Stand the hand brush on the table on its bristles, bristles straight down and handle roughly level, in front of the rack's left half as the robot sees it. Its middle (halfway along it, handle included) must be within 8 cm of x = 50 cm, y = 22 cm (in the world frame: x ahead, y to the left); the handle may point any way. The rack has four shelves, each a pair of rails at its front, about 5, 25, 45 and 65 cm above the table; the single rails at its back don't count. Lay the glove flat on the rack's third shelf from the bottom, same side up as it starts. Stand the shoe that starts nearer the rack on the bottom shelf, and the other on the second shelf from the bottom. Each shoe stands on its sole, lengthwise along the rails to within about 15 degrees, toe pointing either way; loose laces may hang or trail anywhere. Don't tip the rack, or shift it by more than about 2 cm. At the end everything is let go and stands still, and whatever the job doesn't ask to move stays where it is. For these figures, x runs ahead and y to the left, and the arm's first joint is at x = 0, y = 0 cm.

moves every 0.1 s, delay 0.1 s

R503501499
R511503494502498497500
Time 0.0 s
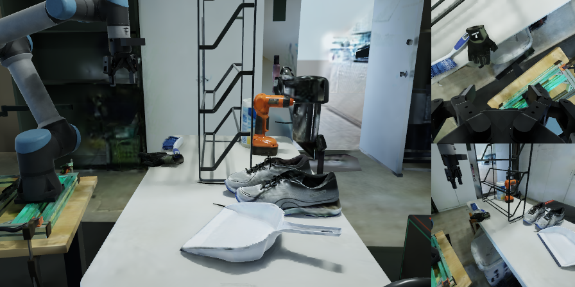C515 R416533573501600502447502415085

R523505488503497494500
R537508478505494490500
R551512467506492486500
R562514454506490482500
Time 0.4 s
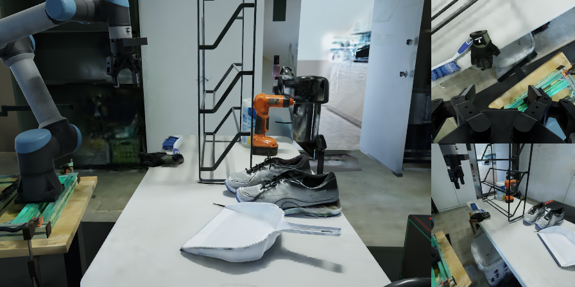C515 R421534571505600504449506414085

R570515440505488478500
R574515426502486475500
R573514413499484472500
R569512403495483470500
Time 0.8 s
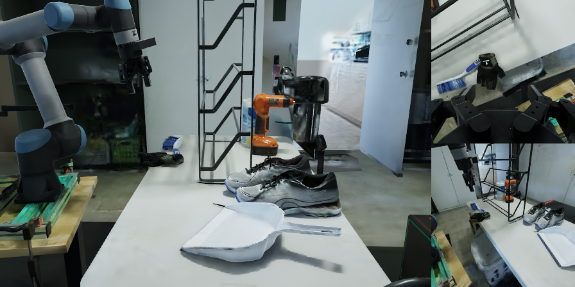C515 R437537558522597510460518410085

R561510394491483469500
R551507390487483469500
R539505389484484470500
R528503393482485473500
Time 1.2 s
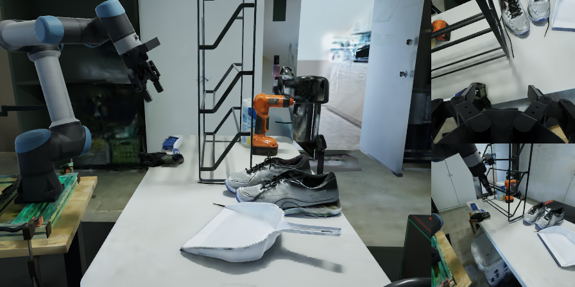C515 R453539534545589509478521405085

R517501401481487476500
R509501413481489480500
R504501429483491484500
R500501448487494489500
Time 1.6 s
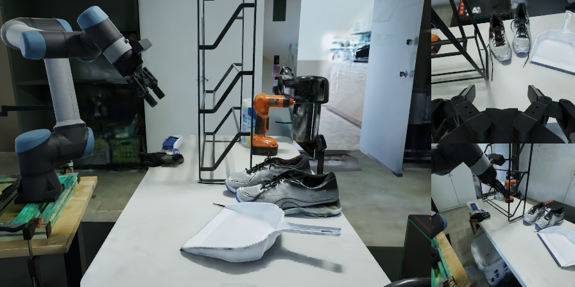C515 R459539512560580504492511401085

R499502467492496493500
R499502481496498496500
R499503490
R499503495
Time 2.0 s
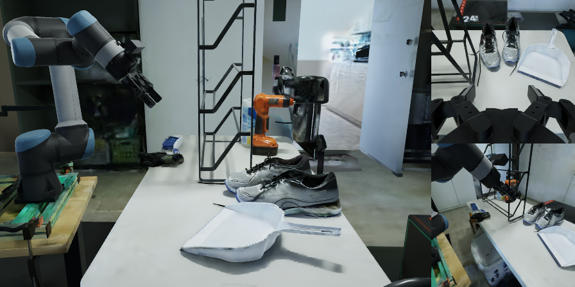C515 R459538500568573499497500400085

R499503498
R499503499
R500503500
R500503500
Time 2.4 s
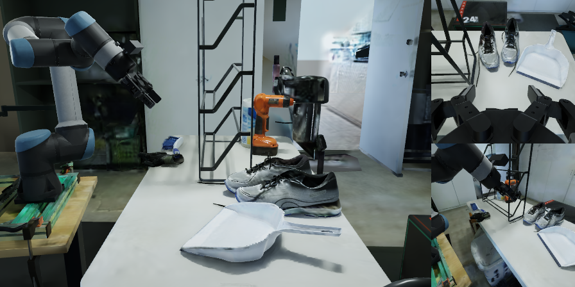C515 R459538499568573499498500400085

hold
hold
hold
hold
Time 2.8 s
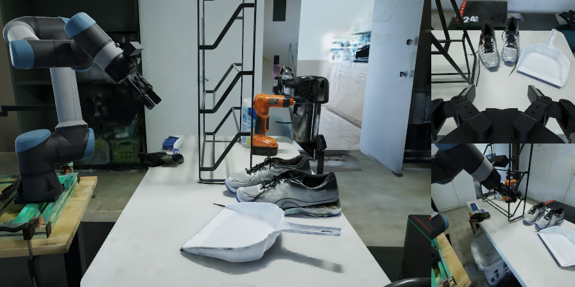C515 R459539499568573499498501400085

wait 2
R503498499
R511497495500499501500
R524496490500498503500
R541495485501497505500
R559496480502496506500
R578501478502494508500
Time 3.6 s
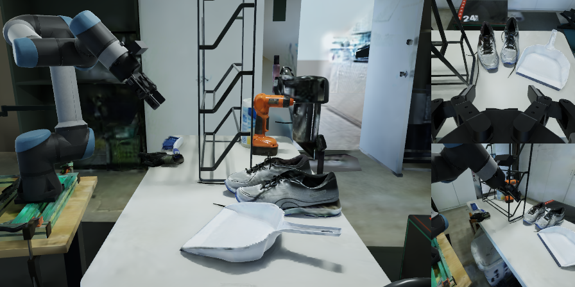C515 R464539497567574500499501400085

R596508479502493509500
R612518483502493511500
R625529490502492512500
R600526495501494509500
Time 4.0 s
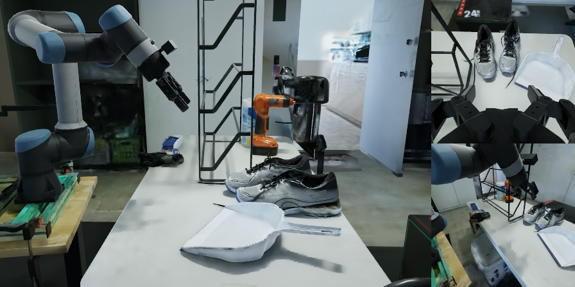C515 R485540491561579504503503400085

R606536504501494509500
R610547513500493510500
R619559523500493510500
R595550522500494508500
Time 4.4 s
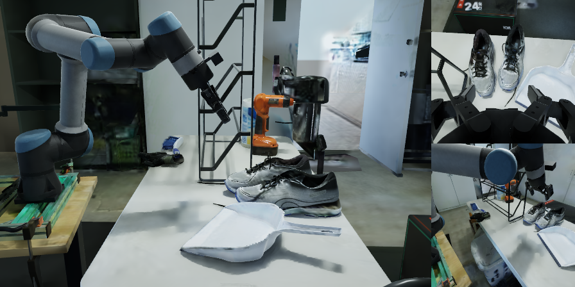C515 R511548491554584508508504400085

R594557530499494508500
R590561537499494508500
R588566543498494508500
R582566546498494508500
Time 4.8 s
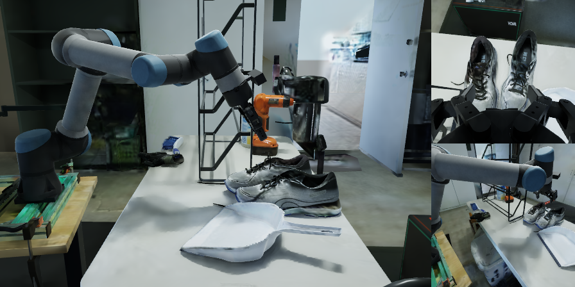C515 R535562497548587510513504401085

R569560543498495507500
R551547535499496505500
R533531525499497503500
R519519516
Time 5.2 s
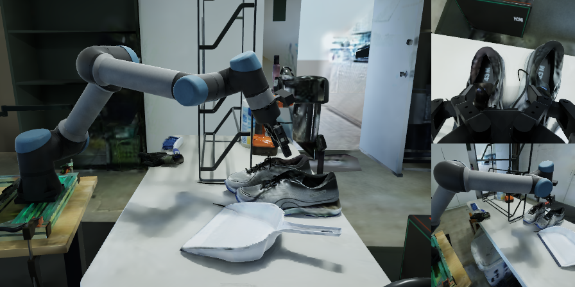C515 R552576507542590511517504401085

R510510510
R505505506
R502502504
R501501503
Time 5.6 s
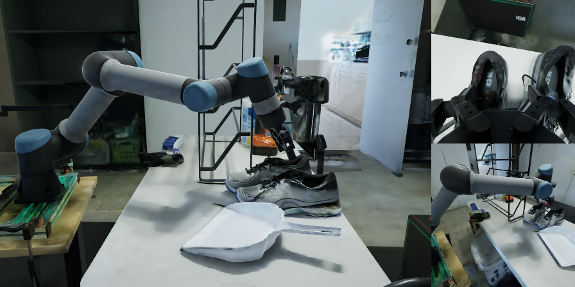C515 R555579509541590511518503402085

R501500502
hold
hold
hold
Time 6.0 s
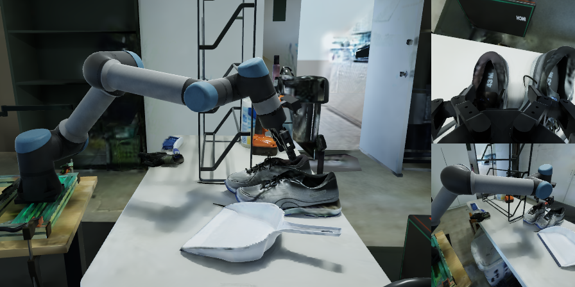C515 R555579510541590511518503402085

hold
hold
R500505500500500501460
R500511500500500500460
R500516500500500500460
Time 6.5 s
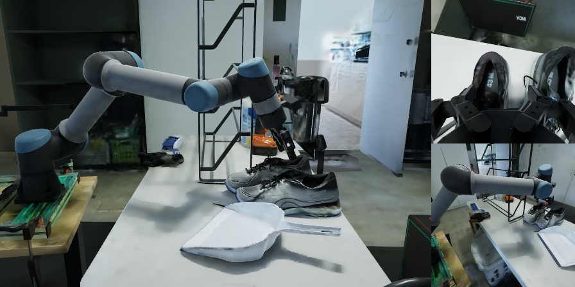C515 R555580510541591511518503402085

R501520500
R501522501500500500463
R502523501500500500477
R503523501500500500490
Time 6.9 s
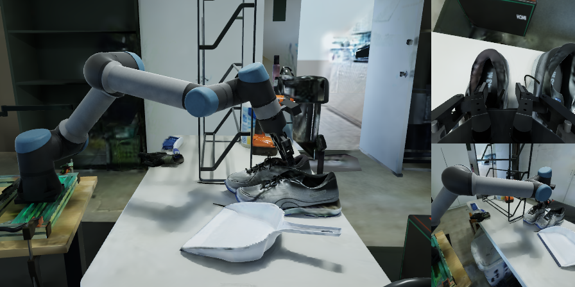C515 R556584510541591511518503402046

R504523502500500500491
R506523502
R507523502
R508523502
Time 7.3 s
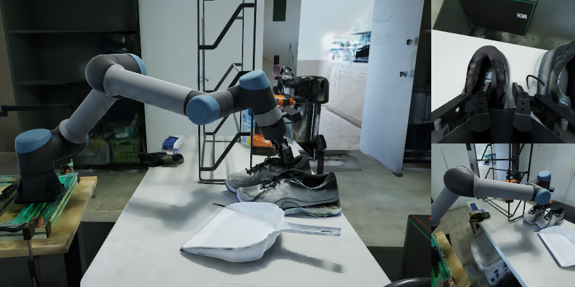C515 R557589511541591511518503402036

R509522502
R508519502
R508516502
R506513502
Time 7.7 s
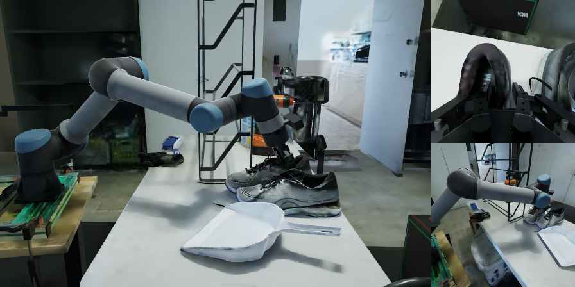C515 R558594511541591511518503402036

R505512502
R504512502
R502510503
R501509503501500501464
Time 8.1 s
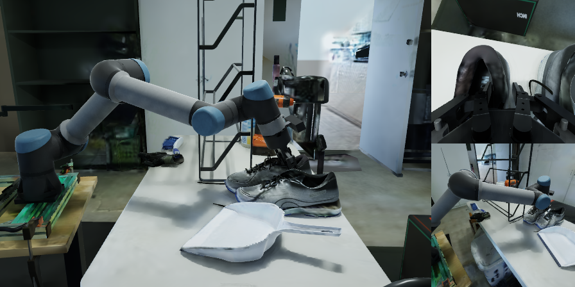C515 R560595511542590510518503402036

R500507503501500501464
R500507503501500501464
R500506503
R500505502500500501476
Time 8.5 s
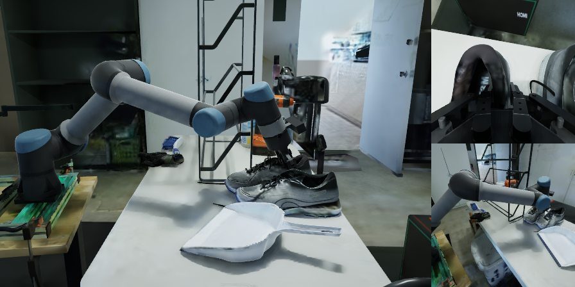C515 R560596511541590511518503402019

R500504502500500501487
R500503502500500501489
R499503501500500500490
R499503501500500500490
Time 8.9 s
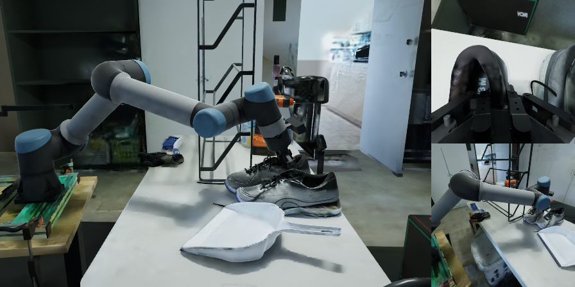C515 R560597511541591511518503402010

R499503501500500500490
R499502501
R499502500
R499502500
R499502500
R497494500
R495486500
R491471500
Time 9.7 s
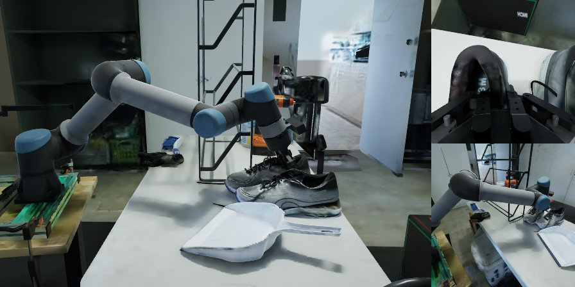C515 R560597511541591511518503402010

R487456499
R484441498
R482432497
R477428494
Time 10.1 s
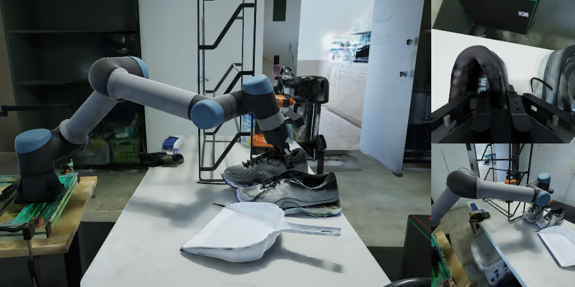C515 R558592512540591511518504402010

R472426491500502499490
R461429486500504499490
R452432482499505499490
R442436479499506499490
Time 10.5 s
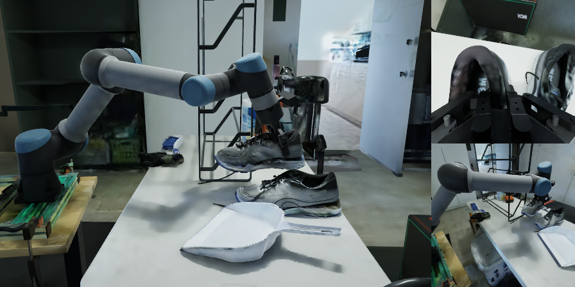C515 R551575511540591511517504402010

R453451482499505499490
R449453481499505499490
R445454479499506499490
R439451477499507499490
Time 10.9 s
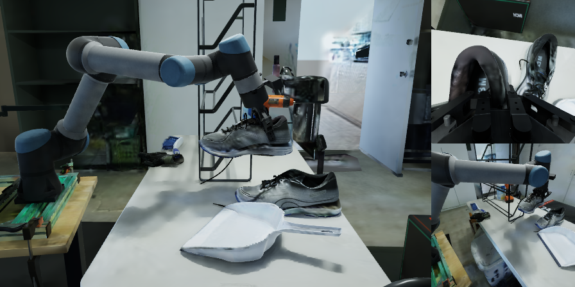C515 R541565508540591509514504401010

R433448475499507499490
R447458480499506499490
R445457480499506499490
R460467485499504499490
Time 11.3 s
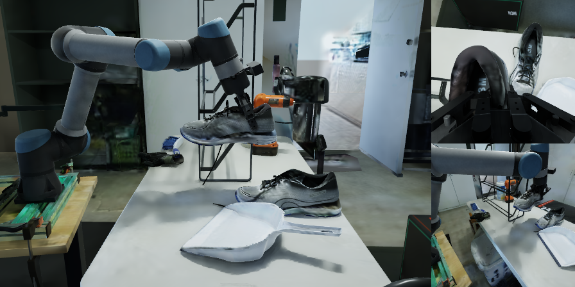C515 R526554502540591507508504400010

R472475489500503499490
R482482492
R490488495
R494491496
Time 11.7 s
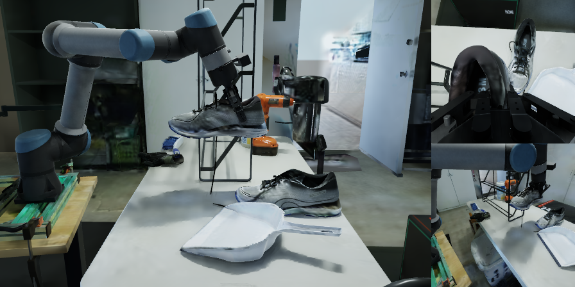C515 R519549500540591506506504400010

R496492497
R497493497
R498495498
R499497499
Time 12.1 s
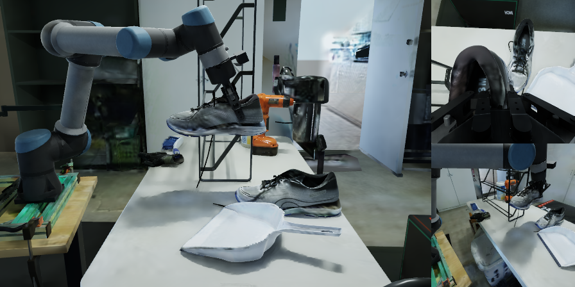C515 R518547499541591506505504400010

hold
hold
hold
hold
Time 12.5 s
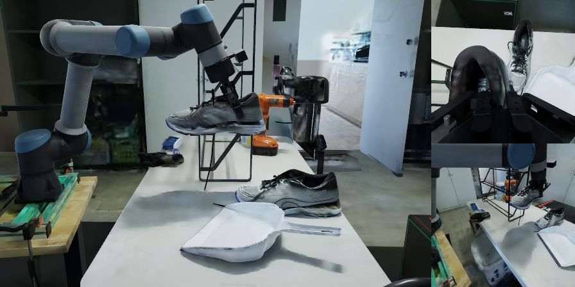C515 R517546499541591506505504400010

hold
hold
hold
hold
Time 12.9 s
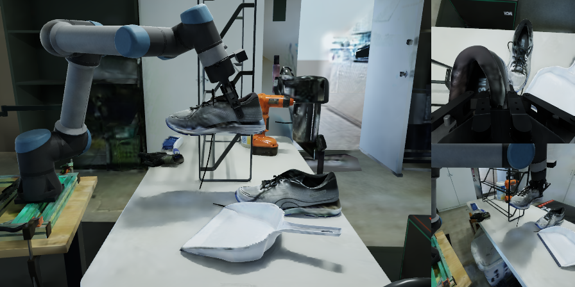C515 R517546499541591506505504400010

hold
hold
hold
hold
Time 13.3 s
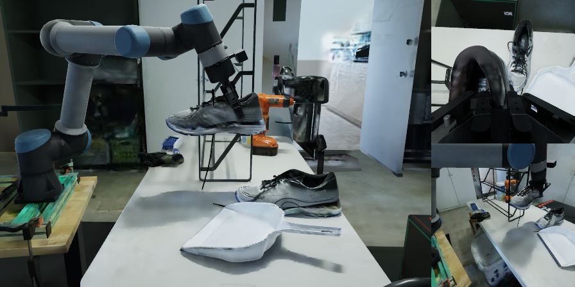C515 R518546499541591506505504400010

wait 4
R496498500500501500491
R483493500500504500491
R465485502501508499491
R442477504503514499491
R419472508504519498491
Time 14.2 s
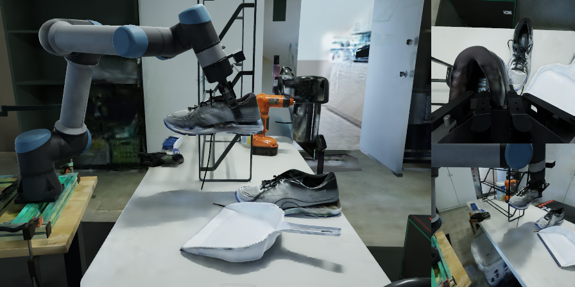C515 R515546500541591505503504400010

R399472513506523498491
R383476521506527497491
R373484529507530496491
R400491525505524497491
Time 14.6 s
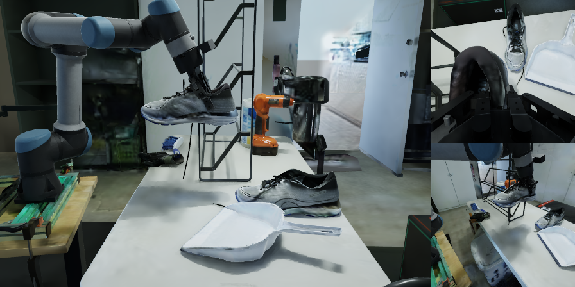C515 R496540502543590502488508401010

R399500530506524496491
R400510534506524496491
R398520539507526496491
R401528541507526496491
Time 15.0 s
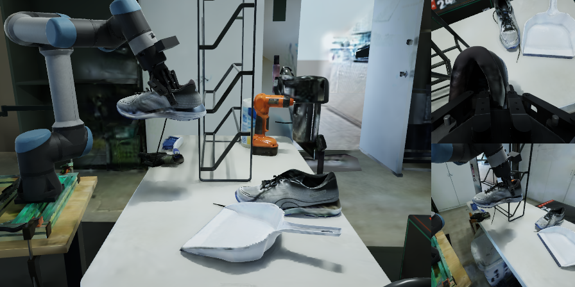C515 R467539509545589497465514407010

R411533540506524496491
R427533535505521497491
R446527526504516497491
R465519517502510498491
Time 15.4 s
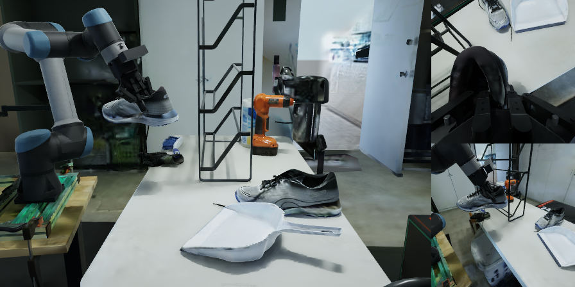C515 R448545518547588493450519416009

R480511509501506499491
R489506504501503499491
R494502502
R497501500
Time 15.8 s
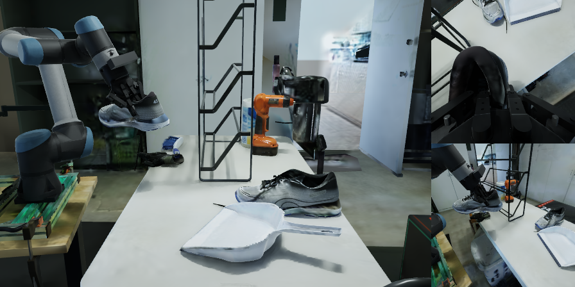C515 R439549522547588490443522421009

R498500500
hold
hold
hold
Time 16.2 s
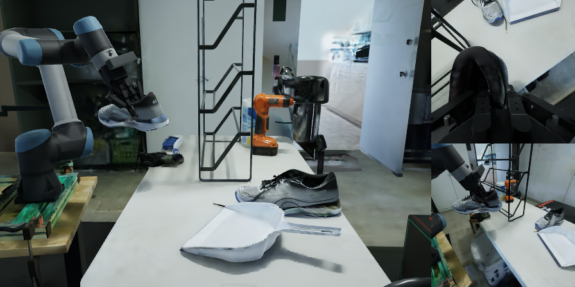C515 R439549522548587490443522421009

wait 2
R501501501
R502502502500502501491
R505505505502504502491
R508508508503506504491
R512511512504508505491
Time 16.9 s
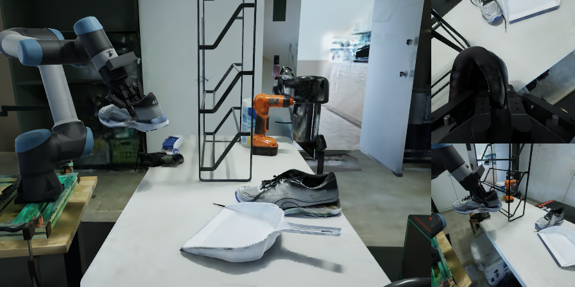C515 R439550522547588490441523422009

R515513515505511506491
R519515519505513507491
R522518523505516507491
R525520527505518508491
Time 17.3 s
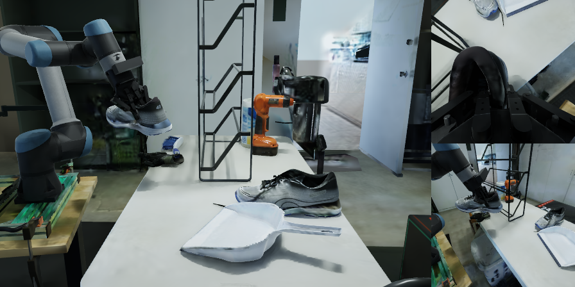C515 R442553526541591491434523429009

R527522532504520508491
R529524536503521508491
R531525540501522508491
R532525544499523507491
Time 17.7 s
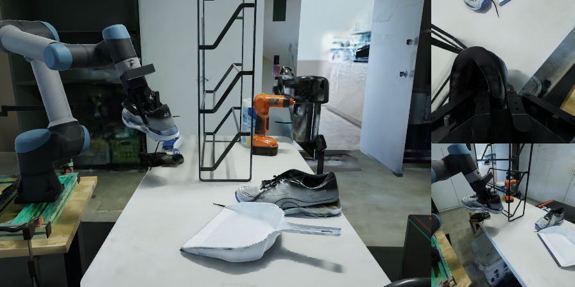C515 R447558532534593489423521439009

R532526547497524506491
R532526551496524504491
R532526554494524502491
R531525557493524500491
